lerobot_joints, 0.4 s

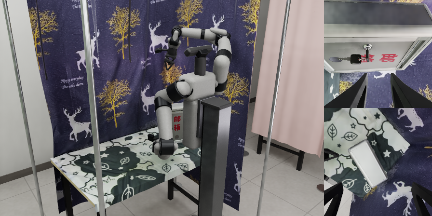R joints -110 50 -72 -99 103 82 3, 397 -138 567, 30 1 -95, 64 -74 20, 89. L joints 36 39 -22 -120 86 23 -29, 290 -37 156, 60 -80 11, -4 11 99, 30. Camera -1025 1100 959, 72 -60 -34, -64 -77 0
{"right_j1.pos": -109.9, "right_j2.pos": 50.1, "right_j3.pos": -71.7, "right_j4.pos": -98.7, "right_j5.pos": 103.1, "right_j6.pos": 81.8, "right_j7.pos": 3.3, "right_grip.pos": 99, "left_j1.pos": 36.0, "left_j2.pos": 38.8, "left_j3.pos": -21.7, "left_j4.pos": -120.0, "left_j5.pos": 85.7, "left_j6.pos": 22.8, "left_j7.pos": -28.8, "left_grip.pos": 33}

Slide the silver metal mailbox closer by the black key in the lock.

{"right_j1.pos": -109.9, "right_j2.pos": 50.1, "right_j3.pos": -71.7, "right_j4.pos": -98.7, "right_j5.pos": 103.1, "right_j6.pos": 81.8, "right_j7.pos": 3.3, "right_grip.pos": 99, "left_j1.pos": 37.2, "left_j2.pos": 35.9, "left_j3.pos": -23.1, "left_j4.pos": -118.6, "left_j5.pos": 86.3, "left_j6.pos": 21.1, "left_j7.pos": -26.1, "left_grip.pos": 33}
